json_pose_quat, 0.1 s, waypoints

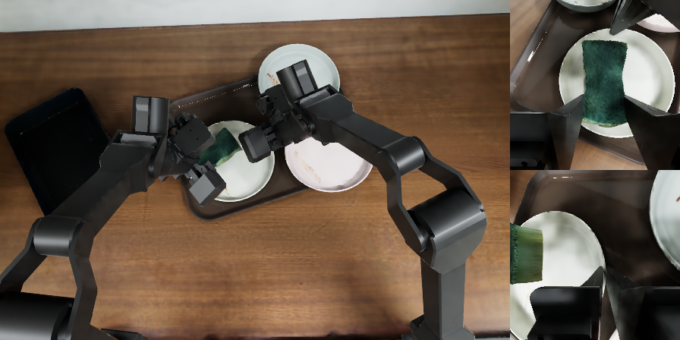R 434 4 28, 25 47 -84, 53 -80 -29, 1. L 376 131 65, 36 -41 -84, -81 -59 -6, 39. Camera 67 26 791, 36 1 -93, -4 -100 -2
{"right": {"position": [0.434, 0.004, 0.028], "rotation": [0.205, -0.929, -0.243, -0.190], "gripper": 0.001}, "left": {"position": [0.376, 0.131, 0.065], "rotation": [0.101, 0.850, -0.443, 0.266], "gripper": 0.039}}

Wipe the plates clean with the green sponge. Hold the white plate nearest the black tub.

{"right": {"rotation": [0.205, -0.928, -0.247, -0.191], "gripper": 0.000}, "left": {"position": [0.376, 0.124, 0.064], "rotation": [0.105, 0.840, -0.462, 0.264], "gripper": 0.029}}
